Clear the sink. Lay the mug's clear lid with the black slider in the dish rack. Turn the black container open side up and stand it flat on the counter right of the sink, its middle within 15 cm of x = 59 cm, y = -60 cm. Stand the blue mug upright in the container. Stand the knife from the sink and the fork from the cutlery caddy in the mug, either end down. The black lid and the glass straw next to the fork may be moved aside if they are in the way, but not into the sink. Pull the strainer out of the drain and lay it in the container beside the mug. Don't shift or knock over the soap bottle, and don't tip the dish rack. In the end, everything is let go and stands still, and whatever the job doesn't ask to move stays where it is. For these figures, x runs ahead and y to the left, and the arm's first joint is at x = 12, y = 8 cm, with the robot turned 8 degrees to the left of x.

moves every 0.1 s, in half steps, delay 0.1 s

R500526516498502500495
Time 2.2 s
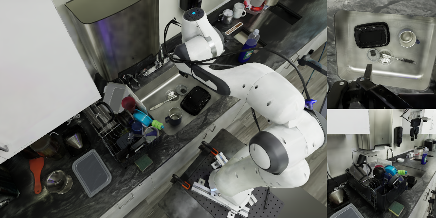C563 R536716412511599508429513431084e585641301

R502552530496502500495
R502550532
R501564540496504502493
R499570546496504502493
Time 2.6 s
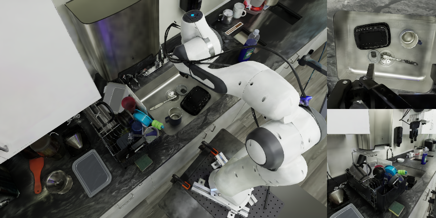C563 R537723415512599507428513432079e582641304

R498578553495504505494
R499564542495504505500
R501566546495502505493
R500566550495502505493
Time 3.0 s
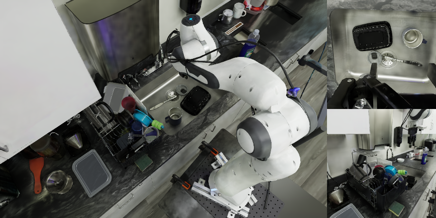C563 R537732420512599504426512434072e578641310

R501570556495502507494
R500556548495502505500
R500560552495502505493
R499564557495504507493
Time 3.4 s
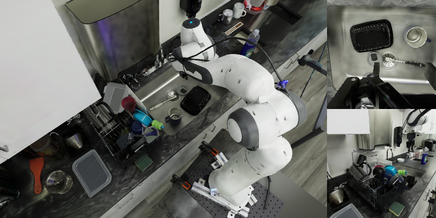C563 R538744426510599501425509435064e573643318

R497572561495504507495
R500558552497502506500
R500562554495502507493
R499566557495502509493
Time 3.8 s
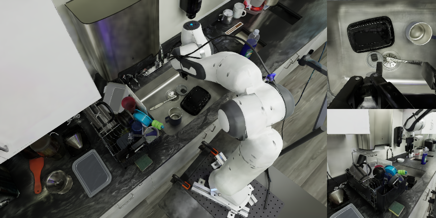C563 R538754432508600499423506437059e568646326

R499572563495504509493
R500560554497502506500
R503564556495502507494
R501568558495504509494
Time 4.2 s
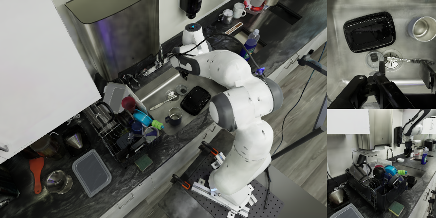C563 R538763437506600496421502438051e564650334

R499574563493504513494
R500562554495504511500
R501566556495504513495
R497570557496504515494
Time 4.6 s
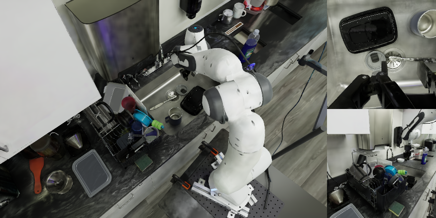C563 R540775444501600493419497441045e560656343

R495576559494504517495
R496564551496504515500
R496568555496504515496
R497572557496504517495
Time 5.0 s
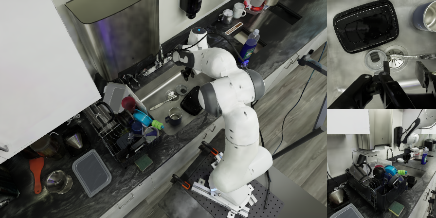C563 R540784449496599490418491444040e559662351

R495578561496504521495
R496564553498504516500
R498568553498504516500
R494572555498504518500
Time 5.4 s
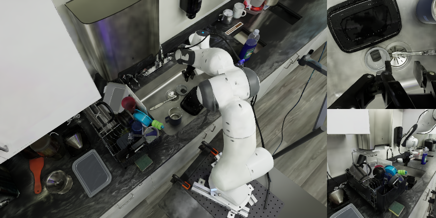C563 R541795454489599488417484447035e560670359

R493580559498504520500
R496566551500504516500
R498572553500504516500
R494574555500504516500
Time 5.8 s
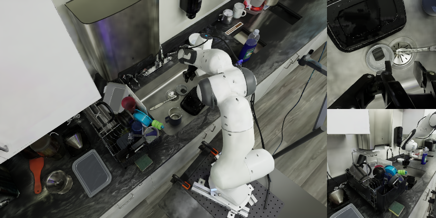C563 R542806459482597486417477450035e561679366

R493580557500504518500
R494566551502504516500
R496572549502504516500
R495572547502504516500
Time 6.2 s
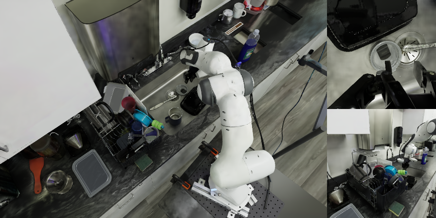C563 R543816464476596486417472452035e564689372

R493572547504504514500
R493568543504502514500
R492550537503502512500
R492540531503500510500
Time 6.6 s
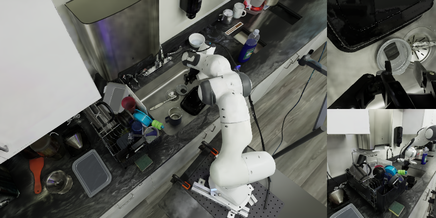C563 R543828468472595486417468454035e566699376

R491532527503500508500
R491528523503500508500
R492526519503500508500
R492522517503500508500
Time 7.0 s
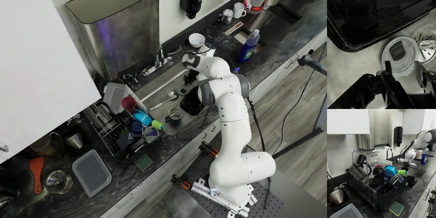C563 R543832470471595486417468454035e566705378

R494520517503500508500
R494520517503500508500
R494520515503500508500
R494516515503500506500
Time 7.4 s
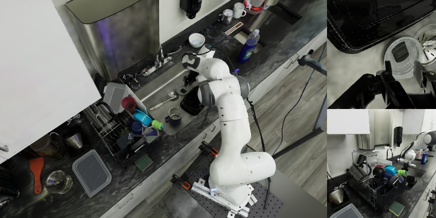C563 R543835470470594486417467454035e567708379

R494510515503500506500
R494506515505500505500
R495502513503500506500
R495500511503500506500
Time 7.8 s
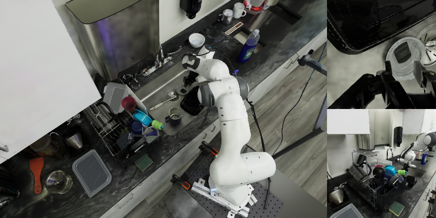C563 R543837470470594486417467454035e567709379

R495500511503500506500
R495500509
R497502506
R498502504
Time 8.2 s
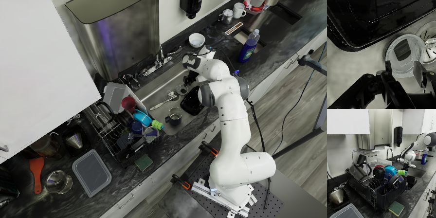C563 R542837472468594487418466454035e567710379

hold
hold
hold
hold
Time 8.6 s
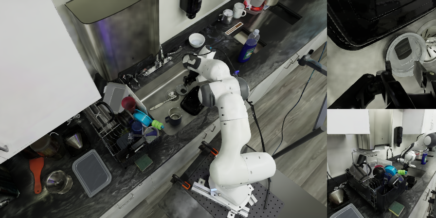C563 R542837472468594488418466454035e568711379

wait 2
R500516502
R501530506
R501540510
R501536510
R501534508
R501528506
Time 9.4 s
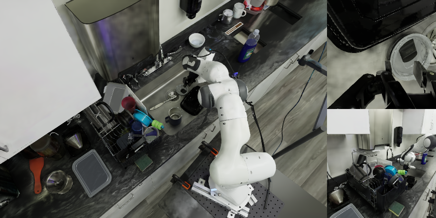C563 R542842472468594488418466454035e568715380

R501524506
R501520506
R500520504
R500520504
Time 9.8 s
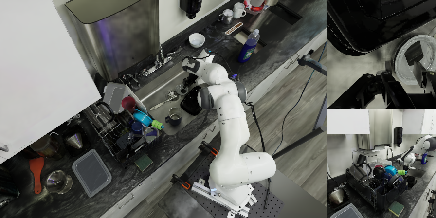C563 R542846473468594488418466454035e568719380

R500518502
R500514504
R500508502
R500502502
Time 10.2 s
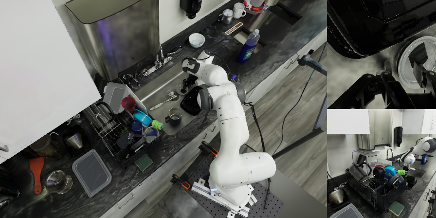C563 R542848473468594488418466454035e568722380

R500500502
hold
hold
hold
hold
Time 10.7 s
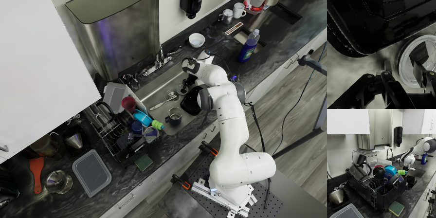C563 R542848473467594488418466454035e568722380

hold
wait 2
R502500498498500498466
R502500498498500498466
R502502498498500498467
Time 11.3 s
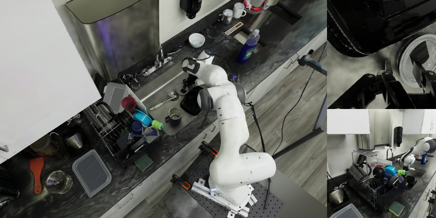C563 R542848473467594488418465454029e568722380

R504502498500500498476
R508498501502500498484
R508494499502500498486
R508486499502500498486
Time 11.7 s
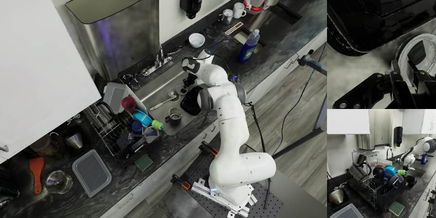C563 R541847473467593487418464454014e568722380

R508478499502500498487
R508448497
R507420495502500498489
R504380481502500496490
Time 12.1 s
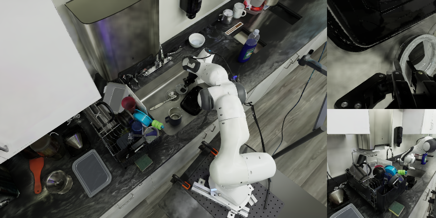C563 R541843475467593488418465454010e568718380

R498348468500500496491
R487334439499498492491
R488372435497498492491
R481378412497498490491
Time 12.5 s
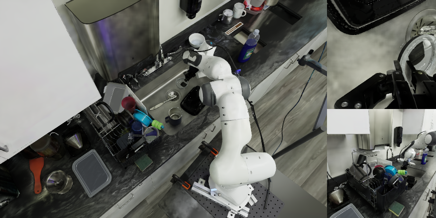C563 R540827476467594490418466453010e568706378

R479386390499498488491
R475382374500498486491
R486406395503498488491
R485400387504500485491
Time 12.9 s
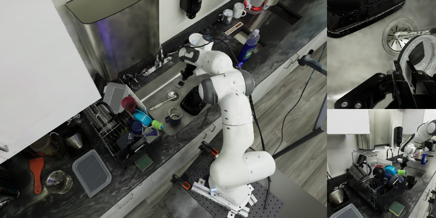C563 R534811466470595488418468452010e564688372

R486396381506500485491
R480386369508500485491
R487410393507500489491
R485404389509500489491
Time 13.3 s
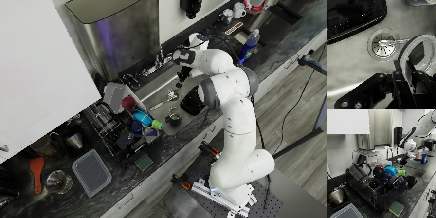C563 R528796452477597490417475450010e561670359

R486400383511498487491
R481392373512498486491
R472382362514498486491
R483408389511500491491
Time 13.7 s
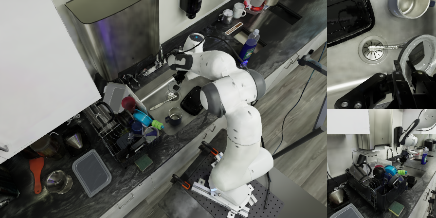C563 R524785442483598492417482447010e560659348

R484410385511500493491
R486410383513498492491
R479402374517496490491
R468392363519496490491
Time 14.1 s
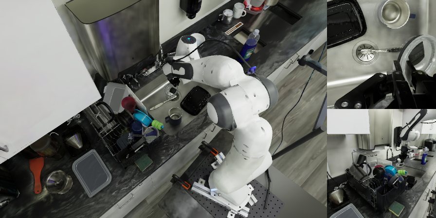C563 R518770427490600498417491445010e564648330

R463388355521494491491
R478420386516496496491
R480424384515496494491
R484424379515494492491
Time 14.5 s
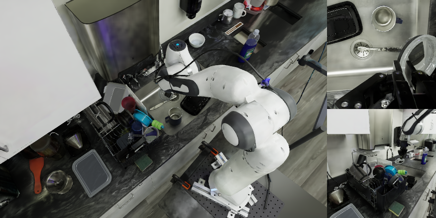C563 R510755412495600508419501442009e571642314

R470418367519492490491
R459412354521492489491
R459424362521492491491
R467440375519492494491
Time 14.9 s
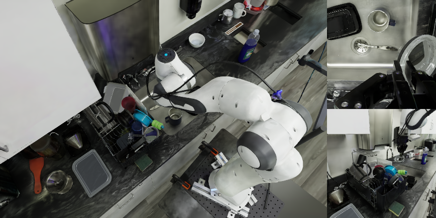C563 R503745398501599517421511440009e577641303

R475456392518494496491
R488474419514496496491
R485482425514496498491
R477486424516494498491
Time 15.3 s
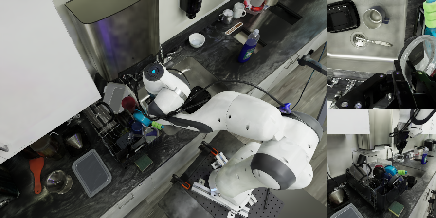C563 R495736384503596527423519439009e582641293

R466486415518492498491
R473490425514494498491
R469494425516494498491
R467498429516494498491
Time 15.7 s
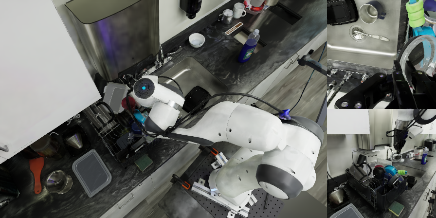C563 R488734376502594535425525438009e583641290

R459502424520494500491
R468504435516494500491
R462510438516494500491
R459516440518492502491
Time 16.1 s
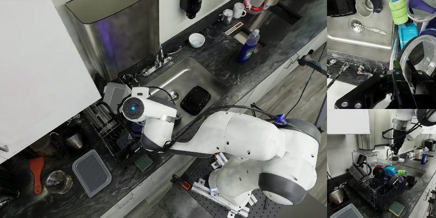C563 R480733367502590544427531439009e582641287

R446522438521492504491
R453524447515492504491
R448530450515492504491
R442534452515492504491
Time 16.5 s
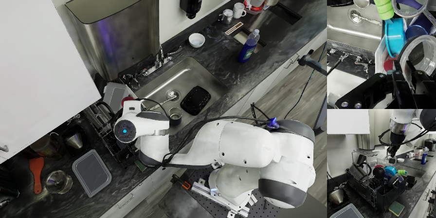C563 R472735359500585553429537440009e580641286

R432536450517492506491
R441534459513492505491
R441542463513492505491
R442548471513494505491
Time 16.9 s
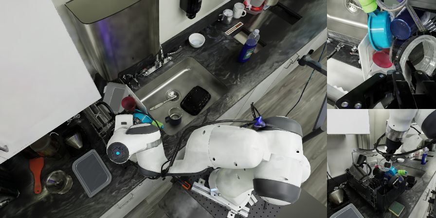C563 R463738351496579561430541442009e574641289

R445552474511494505491
R451552476508496503491
R468540484
R481538490
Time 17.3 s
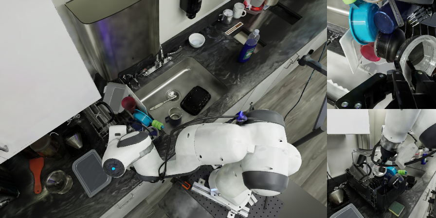C563 R454745347491574566430542443009e566642295

R489536495
R496536498
R500534498502498496491
R502532498
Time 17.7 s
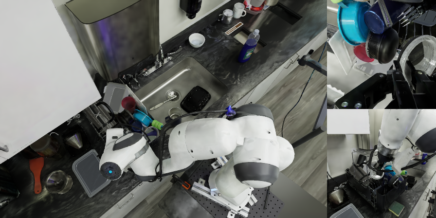C563 R451749347490574567430542443009e562642299

R504528496
R504526496
R504526496
R505522495
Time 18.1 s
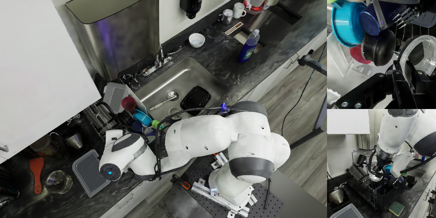C563 R450751347490574567430542443009e559643301

R509518495
R511512495
R511510495
R514508496
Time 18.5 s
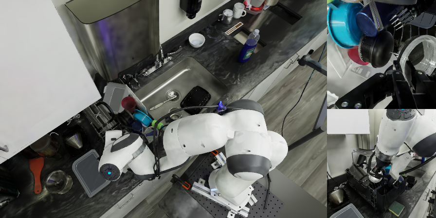C563 R449753347490574567430542443009e558643303

R514508496
R514508496
R512506497
R510504499
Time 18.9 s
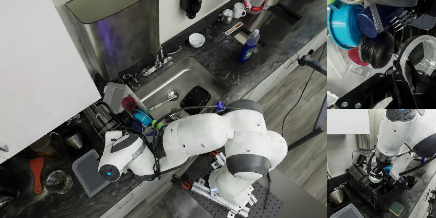C563 R449754347491574567430543443009e558643303

R508502499
R506500499
R504498500
R502496500
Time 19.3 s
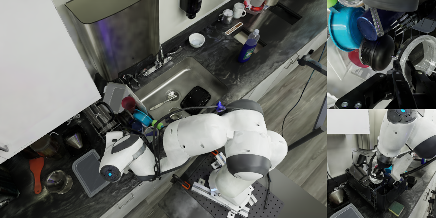C563 R450755346491574567431544443009e558643303

R500494500
R500494500
R500494500
R500496500
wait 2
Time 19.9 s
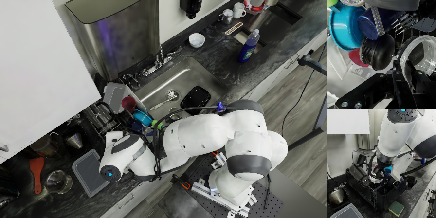C563 R450754347491574567431544443009e558643303

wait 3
R496524500
R490546503
R482570504
R475590507
R470598506
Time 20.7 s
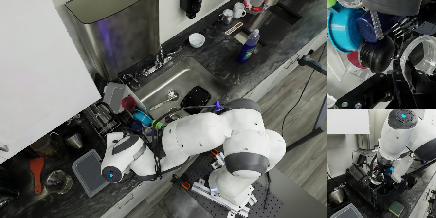C563 R451758347491573568432545442009e556644305

R466596506
R462582506
R462570506
R468550504500504504491
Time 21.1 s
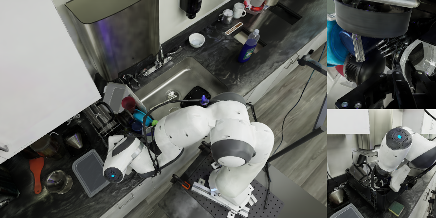C563 R449771348491574566433545441009e548648313

R472536501502504504491
R478524501502504504521
R480516500502504504521
R482514502502504504520
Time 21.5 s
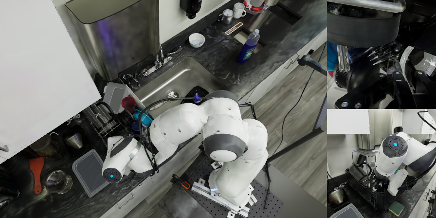C563 R447774348491574566432545441013e545650315

R482514502502504504512
R492488501
R498462498
R509430495
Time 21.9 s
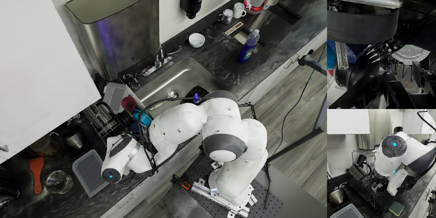C563 R447773348491574567432544442030e545649315

R525402491
R552384494503508506500
R580380497503512510500
R599400506504516514500
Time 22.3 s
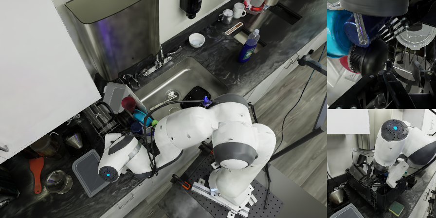C563 R449759348492573568428543446030e554645306

R606422514504520516500
R610440523504520516500
R585464520501516512500
R582476527498518514505
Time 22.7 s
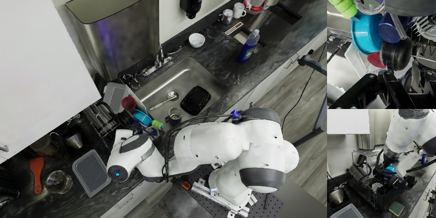C563 R461748350494570571421540454030e567642294

R580484533496520517505
R587486540494524521500
R568490532496520519500
R569496536496522519500
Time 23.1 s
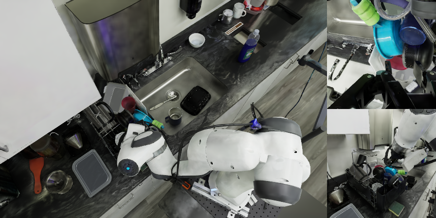C563 R473745356497570572414535463035e576641287

R569504542494524521500
R575510552493528523500
R559510541492522519500
R556516544492522519500
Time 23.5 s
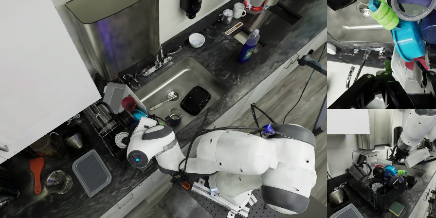C563 R482745362500570571409529472035e581642283

R556522548492522519500
R561530557490526521500
R548526547492520517500
R544530551492520517500
